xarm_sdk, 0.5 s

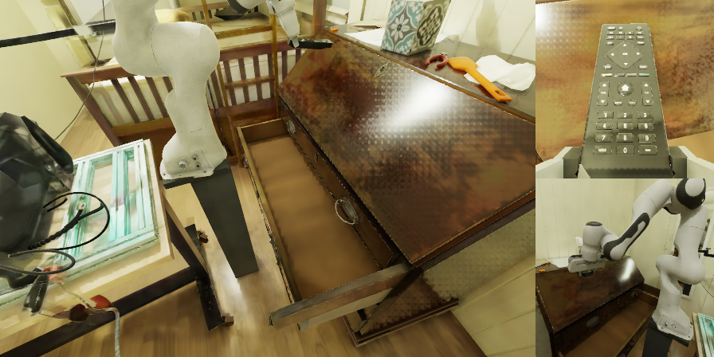R 424 238 542, 33 -9 -94, -21 -98 2, 55. Camera 64 -644 772, 15 70 -70, 95 -30 -9
arm.set_servo_cartesian([423.5, 237.9, 542.1, 178.9, -20.1, -11.5])
arm.set_gripper_position(595)

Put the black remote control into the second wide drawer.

arm.set_servo_cartesian([292.7, 263.0, 434.7, 179.4, -13.3, -15.1])
arm.set_gripper_position(151)
